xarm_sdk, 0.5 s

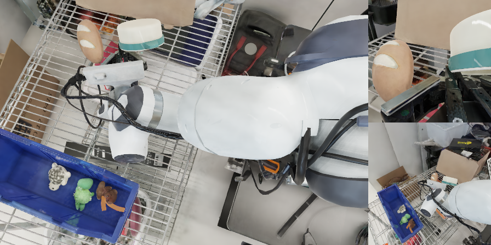R 761 -17 38, 51 -82 -25, -85 -52 -1, 5. Camera 433 325 758, 11 -27 -96, -93 -38 0
arm.set_servo_cartesian([760.8, -16.9, 37.5, -177.8, -75.6, -60.6])
arm.set_gripper_position(45)

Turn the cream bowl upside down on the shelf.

arm.set_servo_cartesian([761.6, -20.9, 37.7, -181.5, -75.7, -56.8])
arm.set_gripper_position(0)
